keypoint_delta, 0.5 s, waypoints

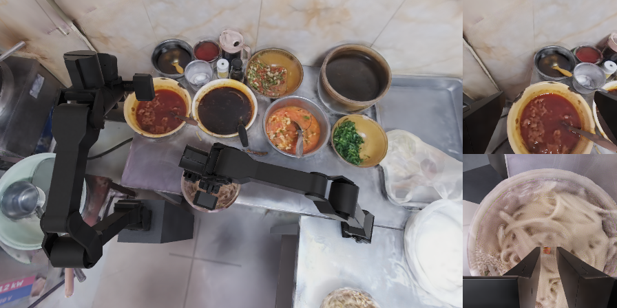R -61 779 159, -26 96 7, 30 1 95, 15. L -276 595 393, 3 62 79, 100 -2 -3, 86. Camera 883, 1 96 29, 100 -1 0

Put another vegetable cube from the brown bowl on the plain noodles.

R553501667490496543508496523
